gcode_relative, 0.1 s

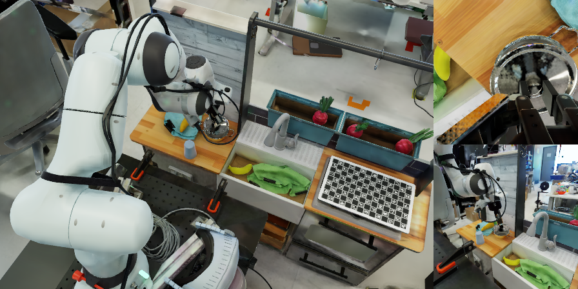R 634 45 76, 16 -12 -98, 58 82 -1, 18. Camera -130 -338 1165, 51 25 -82, 44 -90 0

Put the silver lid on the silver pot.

G91 G1 X-0.1 Y0.1 Z-3.4 A0.0 B0.0 C0.0 S0.0
